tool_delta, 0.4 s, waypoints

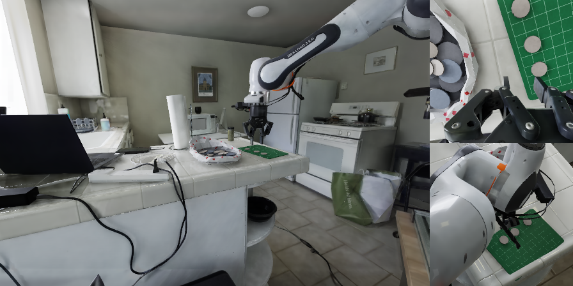R 185 172 799, -2 100 2, 98 2 19, 42. Camera 237, 0 21 98, 100 2 0

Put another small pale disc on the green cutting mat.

R503325502499498474499
